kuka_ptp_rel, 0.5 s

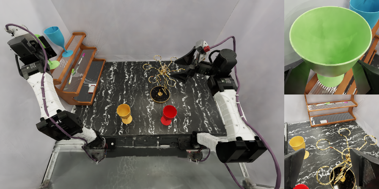R joints 0 67 71 -3 -69 1, 287 -142 412, 35 94 0, 94 -35 0, 88. L joints 32 88 101 -23 1 0, 397 547 436, 85 51 -15, 52 -86 0, 73. Camera -126 8 851, 51 2 -86, 0 -100 -3

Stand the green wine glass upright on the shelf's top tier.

R: GRIP(87.9)
L: PTP_REL {A1 0.07, A2 -0.62, A3 -1.32, A4 0.78, A5 0.02, A6 -0.03}
L: GRIP(57.4)
